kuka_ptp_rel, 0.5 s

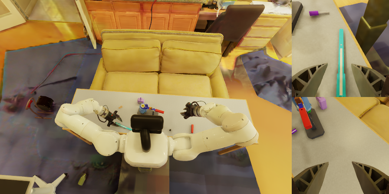R joints 82 -51 -124 -125 88 -9 26, 332 -282 394, 35 44 -83, 78 -63 0, 41. L joints 157 26 -103 -89 -41 -41 -47, 251 246 252, -22 -65 -72, -94 33 -1, 43. Camera -164 -8 1500, 49 3 -87, 6 -100 0

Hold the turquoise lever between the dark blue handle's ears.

R: PTP_REL {A1 0.03, A2 0.04, A3 0.03, A4 -0.01, A5 -0.14, A6 0.03, A7 -0.07}
L: PTP_REL {A1 4.70, A2 1.85, A3 -1.96, A4 -0.10, A5 1.24, A6 0.69, A7 4.07}
L: GRIP(30.3)
